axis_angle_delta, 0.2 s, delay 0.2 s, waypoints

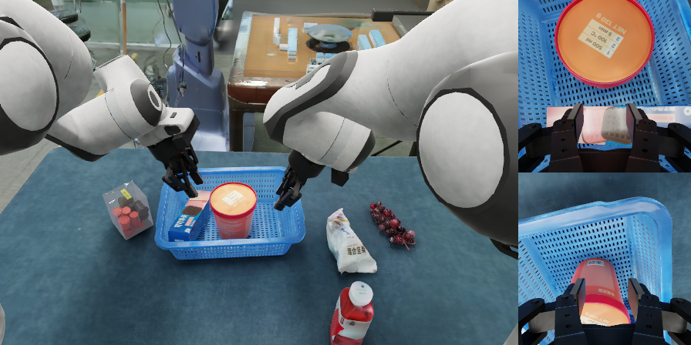R 518 -41 170, 3 38 -93, -100 10 0, 40. L 560 169 155, -5 -41 -91, -99 11 0, 40. Camera -86 -12 771, 75 3 -66, 5 -100 2

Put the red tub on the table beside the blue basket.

right position: 1.2 1.3 -0.9; rotation: 0.95 -0.18 -0.27 1.6; gripper: 4.0
left position: 0.1 0.0 0.0; rotation: -0.53 -0.17 -0.83 0.5; gripper: 4.0
